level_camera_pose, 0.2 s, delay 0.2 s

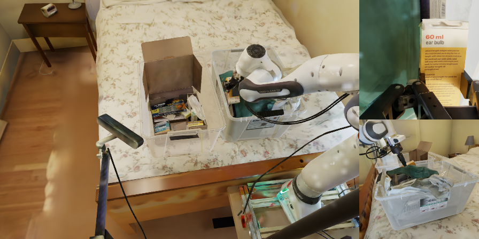R 271 907 811, -4 96 29, -99 0 -12, 44. Camera 1103, 0 82 57, 100 0 0
R568727453496596529401500488044

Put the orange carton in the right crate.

R567732456496596529401500489003
